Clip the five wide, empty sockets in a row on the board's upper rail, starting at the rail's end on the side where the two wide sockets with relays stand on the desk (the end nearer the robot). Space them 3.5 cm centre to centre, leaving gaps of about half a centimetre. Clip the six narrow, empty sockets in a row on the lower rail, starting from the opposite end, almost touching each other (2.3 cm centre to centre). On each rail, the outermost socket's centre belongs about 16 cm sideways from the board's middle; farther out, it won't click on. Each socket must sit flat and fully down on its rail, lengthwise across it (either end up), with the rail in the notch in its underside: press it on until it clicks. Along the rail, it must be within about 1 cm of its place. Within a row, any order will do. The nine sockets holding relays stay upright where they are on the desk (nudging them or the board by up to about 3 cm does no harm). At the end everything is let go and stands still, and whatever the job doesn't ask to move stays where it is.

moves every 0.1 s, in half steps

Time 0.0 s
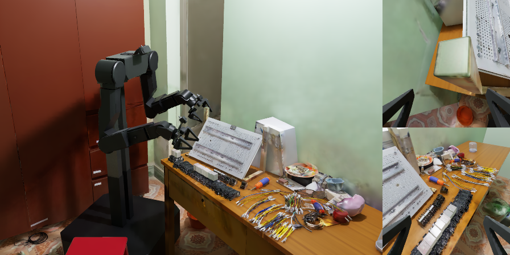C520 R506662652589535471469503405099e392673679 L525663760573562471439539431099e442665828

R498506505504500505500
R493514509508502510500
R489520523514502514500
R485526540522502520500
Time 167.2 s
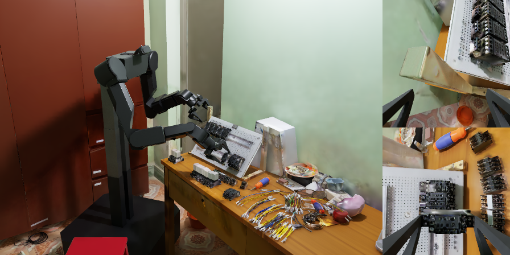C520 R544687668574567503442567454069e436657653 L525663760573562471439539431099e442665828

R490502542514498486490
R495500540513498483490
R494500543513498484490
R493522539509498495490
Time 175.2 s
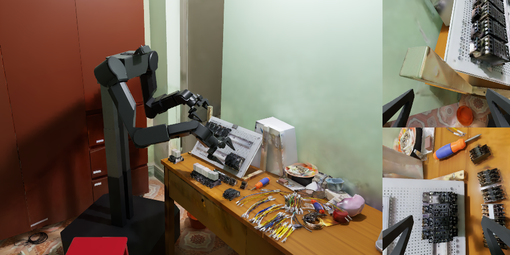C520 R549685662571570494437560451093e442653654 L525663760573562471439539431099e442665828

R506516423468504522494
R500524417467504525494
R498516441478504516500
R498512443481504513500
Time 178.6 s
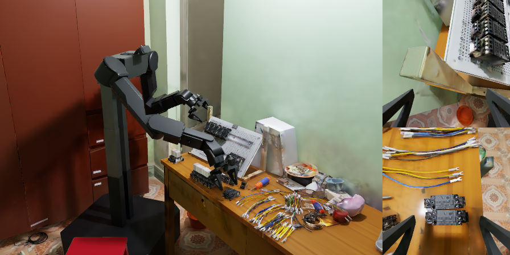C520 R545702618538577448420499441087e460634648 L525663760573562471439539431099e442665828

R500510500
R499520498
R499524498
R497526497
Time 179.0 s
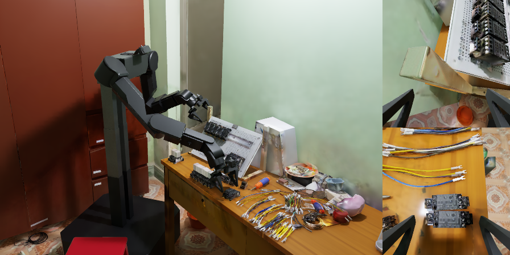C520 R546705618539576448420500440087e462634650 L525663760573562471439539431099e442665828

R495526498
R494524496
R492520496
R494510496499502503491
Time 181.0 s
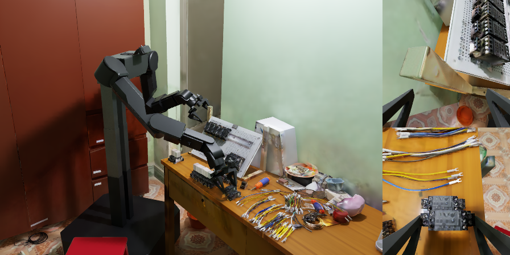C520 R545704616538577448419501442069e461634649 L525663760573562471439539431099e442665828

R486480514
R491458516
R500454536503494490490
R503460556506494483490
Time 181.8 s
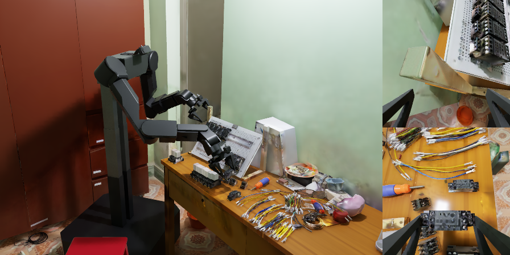C520 R546690632550575456421518441069e451641645 L525663760573562471439539431099e442665828

R498494554512496487490
R495496557512498487490
R498490569515498484490
R499488592520496480490
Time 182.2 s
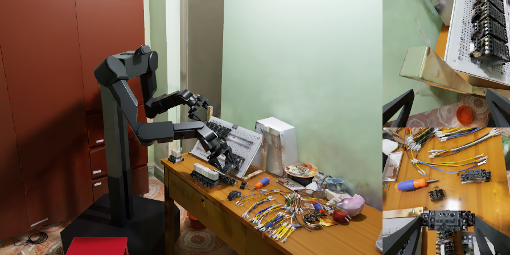C520 R546687641558572462424531443069e447646648 L525663760573562471439539431099e442665828

R496492595520496478490
R493492592522496477490
R487498575518496481490
R484502574520498478490
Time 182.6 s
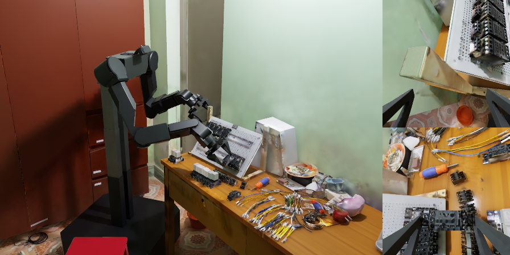C520 R545685656569566471431548446069e442654655 L525663760573562471439539431099e442665828

R481502577522498477490
R480508569519498482490
R476510568519498482490
R476508564520498478490
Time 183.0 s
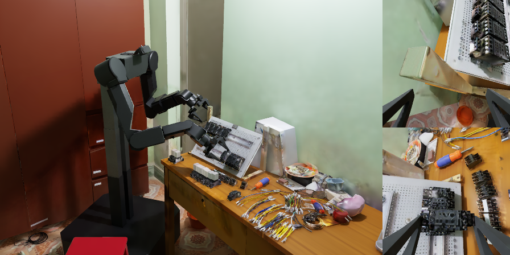C520 R544684668579557480441565452069e434662662 L525663760573562471439539431099e442665828

R474512556517498483490
R476520551515500488490
R485510542512500487490
R487510541513500489490
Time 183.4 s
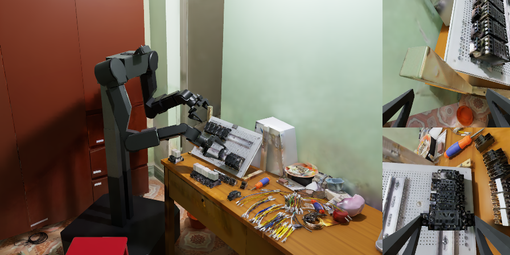C520 R541685677585550486449575457069e428667669 L525663760573562471439539431099e442665828

R495518532509500495490
R501522519
R506522511504500501490
R505526507
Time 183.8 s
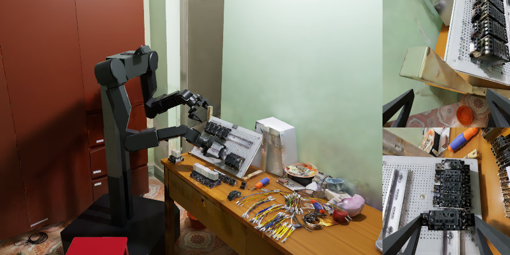C520 R542687681587548488452578459069e427668672 L525663760573562471439539431099e442665828

R504522505
R506518506
R506512504
R507508502
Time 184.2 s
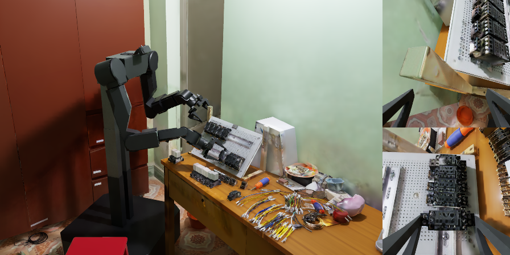C520 R543690681586549488451577459069e427668673 L525663760573562471439539431099e442665828

R509504501
R509504501
R507502502
hold
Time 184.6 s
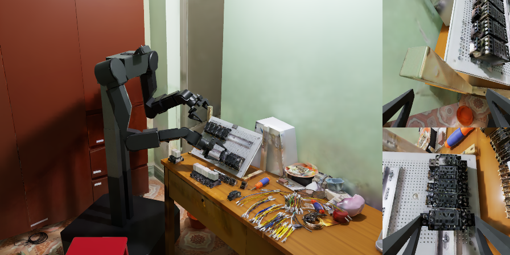C520 R543690681587549488451577459069e428668673 L525663760573562471439539431099e442665828

hold
hold
hold
hold
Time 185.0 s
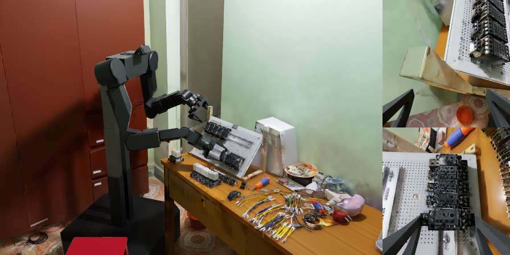C520 R544690682586549488451577460069e429668673 L525663760573562471439539431099e442665828

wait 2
R503502501
R504502501501502502490
R505502502
R506500504502502499490
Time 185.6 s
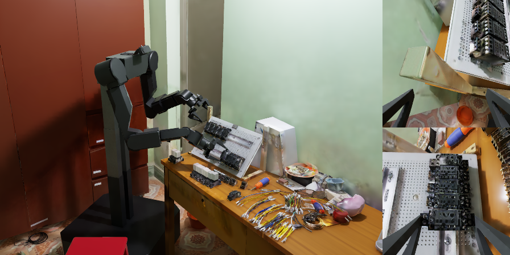C520 R545690682586549488450577461069e430667674 L525663760573562471439539431099e442665828

R503504503
R501508502
R501506502
R503504501e507496489
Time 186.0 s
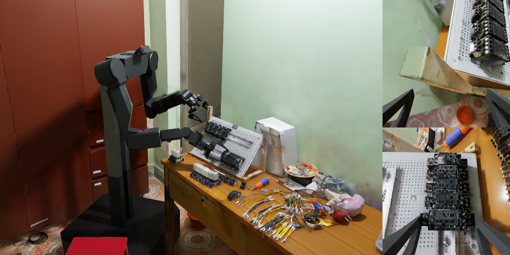C520 R545691682586549487450578462069e430667674 L525663760573562471439539431099e442665828

R503502503e507494489
R503502501
R497506499
R496510499
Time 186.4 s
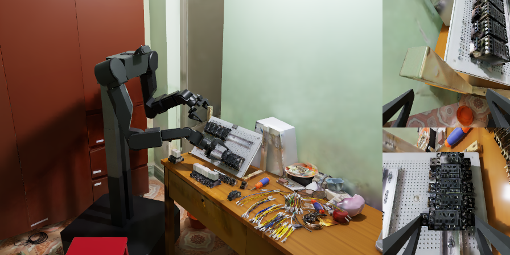C520 R546691683586549487450578463069e431667674 L525663760573562471439539431099e442665828

R496506499
R496506499
R496504499
R497504499
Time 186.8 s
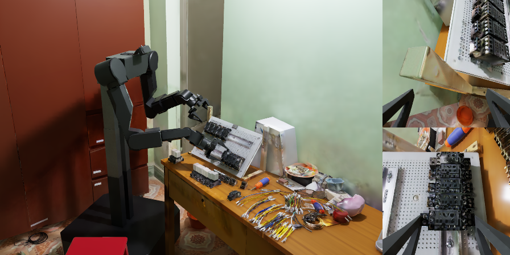C520 R546691683586549487450578462069e431667673 L525663760573562471439539431099e442665828

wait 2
R496502499
R496502499
R495504498
R496506499
R496506499
R496506501
R496506501
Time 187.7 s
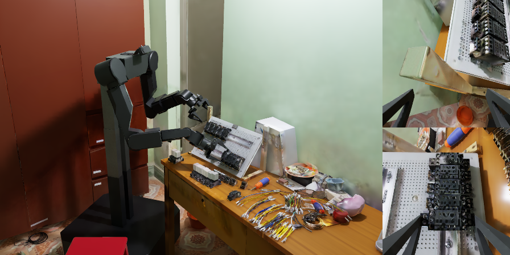C520 R546691682586549487450578461069e431667673 L525663760573562471439539431099e442665828

R496506501
R496506501
R496506501
R498504501
R498504501
R498504501
R498504501
R498504501
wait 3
R496502501
R494504502
R496502501
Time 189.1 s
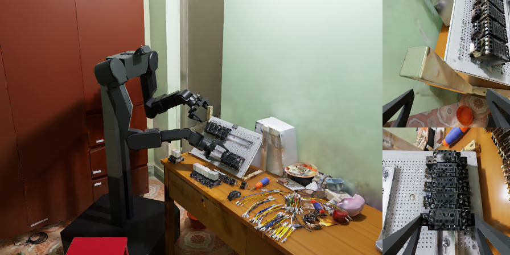C520 R545692683586549487450578462069e430667673 L525663760573562471439539431099e442665828

R498500501500502500490
R501496502
R501498504
R501498504
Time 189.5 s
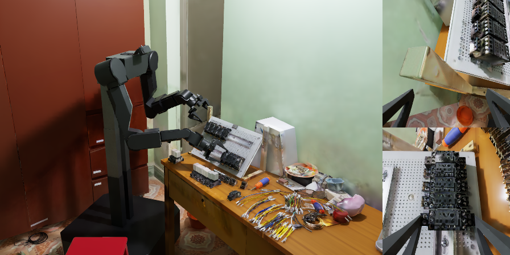C520 R545693682586549487450577462069e430667673 L525663760573562471439539431099e442665828

R502500506e505496492
R503502508e505496492
R505500509
R508502510
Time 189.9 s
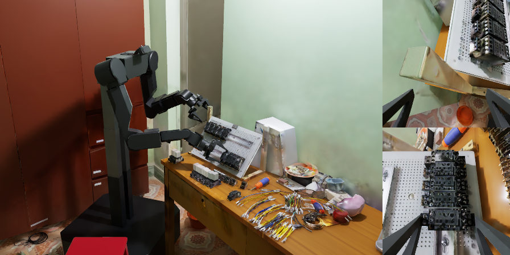C520 R545693683586548486450578463069e430667673 L525663760573562471439539431099e442665828

R508504510
R506508511
R503512509
R503514509
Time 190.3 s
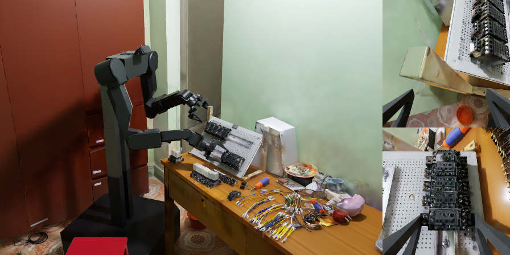C520 R546693683587547486451578462069e430667673 L525663760573562471439539431099e442665828

R505514507
R503512508
R500512506
R502508506
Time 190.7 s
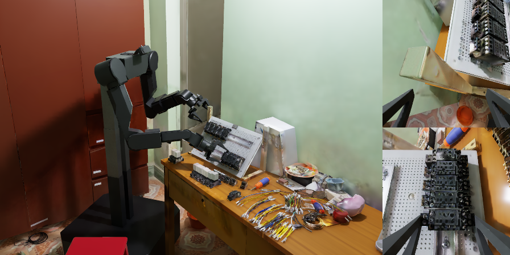C520 R546693683587547486451579462069e431667673 L525663760573562471439539431099e442665828

R501508504
R502508506
R500508506
R500508506
R498508507
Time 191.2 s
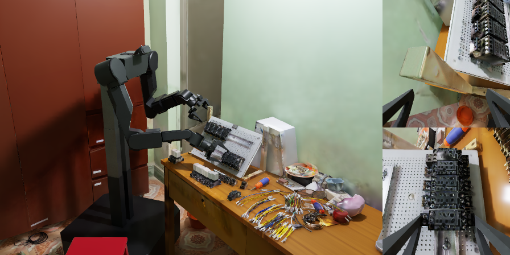C520 R547693683587548486451578462069e432666673 L525663760573562471439539431099e442665828

R497508503
R494506502
R494506502
R494506502
R494506502
R496504501
R498502501
R498502501501498502526
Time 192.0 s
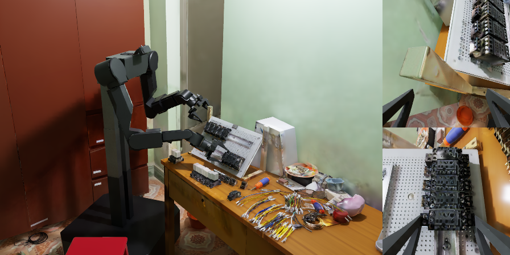C520 R547694684587548486451578462069e432666673 L525663760573562471439539431099e442665828

R498502501501500502526
R499498498500500500520
R504484494
R506480494500502494500
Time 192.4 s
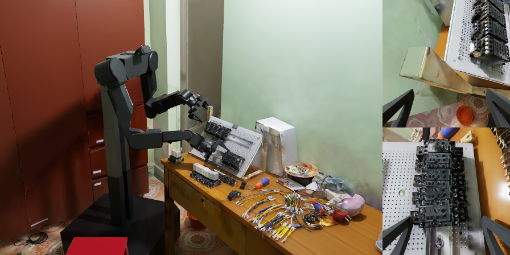C520 R546696684585551487448576462093e432666673 L525663760573562471439539431099e442665828

R504484494
R502488495
R498482494
R494478489
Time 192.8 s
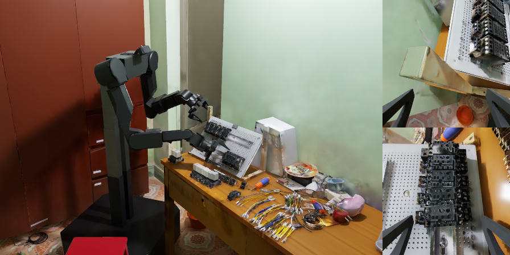C520 R546694685586550487449577462093e432666672 L525663760573562471439539431099e442665828

R485466482
R476462470
R480458450494500500500
R490460442489500504500
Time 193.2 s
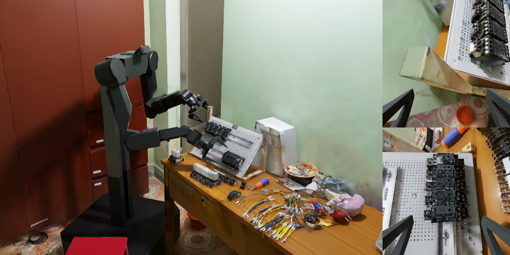C520 R541690680584553488447575461093e430666669 L525663760573562471439539431099e442665828

R512470428479498512500
R531476423473496514500
R540470434477498508500
R531488433477498513500
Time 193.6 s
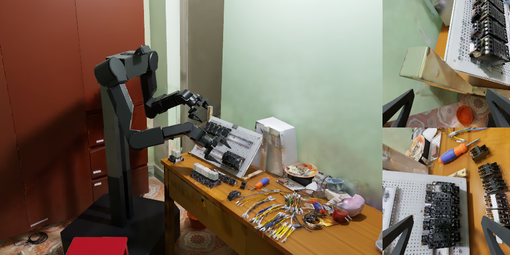C520 R545686669580558483442566452093e435660660 L525663760573562471439539431099e442665828

R525506427473496520500
R519510429476500517500
R524492419477502513471
R521500422476498515471
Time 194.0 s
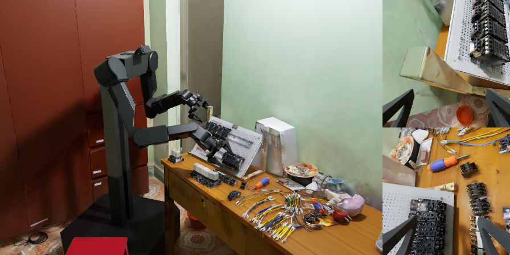C520 R548689659573565477436551442073e442653653 L525663760573562471439539431099e442665828

R517504424476498515482
R513504412476500515500
R511504413476498517500
R511504413476500517500
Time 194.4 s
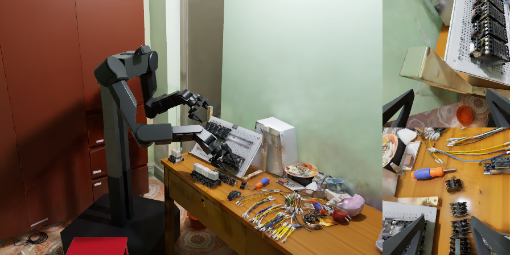C520 R550691646566569470433536435063e447646647 L525663760573562471439539431099e442665828

R508502406474502516500
R504506407476500517500
R502508406476500517500
R499508398474500516500
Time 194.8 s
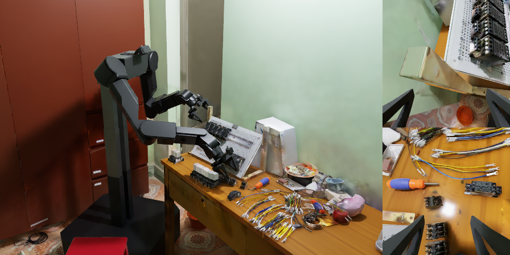C520 R551694633560571462432519429063e451639644 L525663760573562471439539431099e442665828

R499506403476500515500
R496506414480502514500
R498500435486504509500
R500500447488502509500
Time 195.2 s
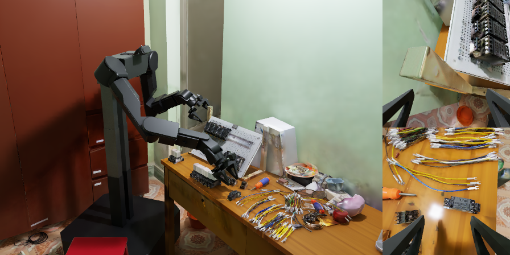C520 R550697622554572456431508428063e454635642 L525663760573562471439539431099e442665828

R503500456488500507500
R503500456489502506500
R507498468491502503500
R510492481492500503500
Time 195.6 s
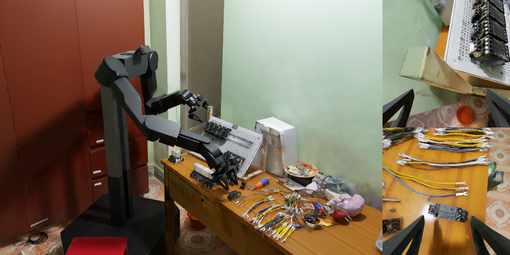C520 R549700615551572452431501428063e457633643 L525663760573562471439539431099e442665828

R512494491
R510496492
R508500493
R509502495
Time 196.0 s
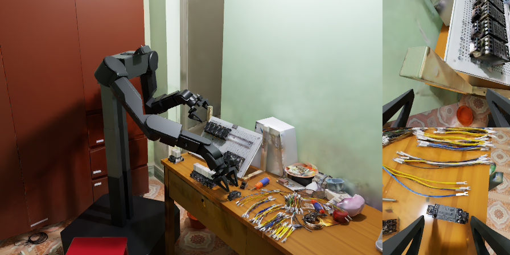C520 R549702614551572452432500427063e458633644 L525663760573562471439539431099e442665828

R508502493
R508496493
R510488492
R512484493
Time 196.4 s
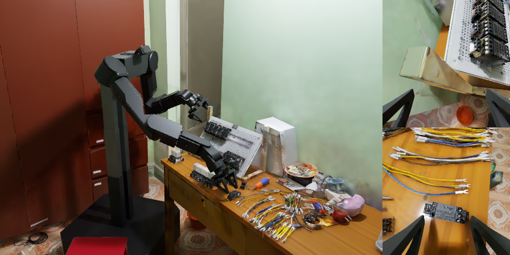C520 R548704614550572452431499427063e459633645 L525663760573562471439539431099e442665828

R513482495
R513482495
R513482495
R509486497
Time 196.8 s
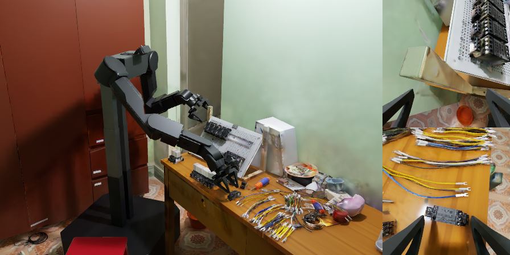C520 R550702613551571451431499427063e459632645 L525663760573562471439539431099e442665828

R506492500
R500500500
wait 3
R501504497500508500500
R502508495500514500500
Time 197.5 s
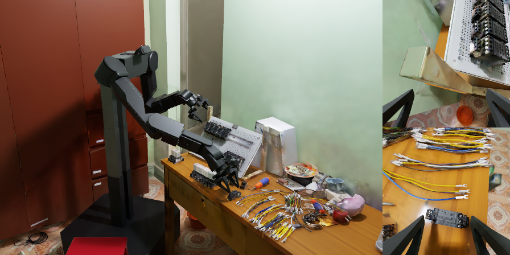C520 R550702613551570450431499428063e460632646 L525663760573562471439539431099e442665828

R504512501502512499500
R503516501502508499500
R493518492
R488518491
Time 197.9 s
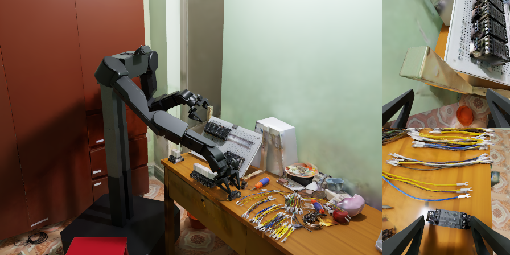C520 R551705613548570447427498432063e465630651 L525663760573562471439539431099e442665828

R495508493503502501492
R499502498502502499492
R503496501502502499494
R503498503
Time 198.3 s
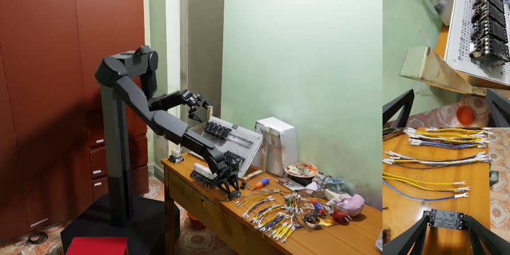C520 R550706613547570447427498432055e466630652 L525663760573562471439539431099e442665828

R506498504
R503498503
R501498502502500499476
R500500500501500497476
